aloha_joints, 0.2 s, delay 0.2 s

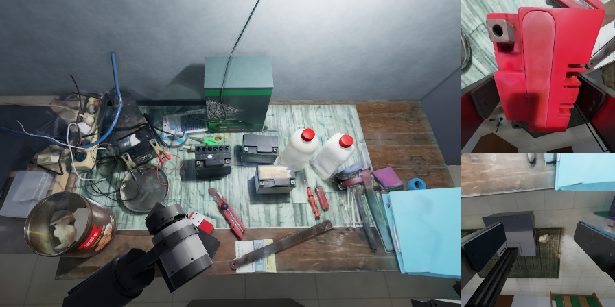R joints 159 -59 51 111 88 -131 -105, 303 -384 166, -2 5 -100, -6 -100 -5, 86. L joints -146 -101 143 -69 -40 111 -28, 460 168 104, 0 1 -100, -51 -86 -1, 71. Camera 403 74 773, 41 -1 -91, -1 -100 1
[-2.555, -1.760, 2.502, -1.210, -0.700, 1.935, -0.489, 0.82, 2.781, -1.035, 0.895, 1.933, 1.530, -2.285, -1.827, 1.00]

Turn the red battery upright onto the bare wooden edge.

[-2.485, -1.770, 2.485, -1.346, -0.656, 2.021, -0.828, 0.34, 2.790, -1.068, 0.889, 1.852, 1.517, -2.244, -1.722, 1.00]
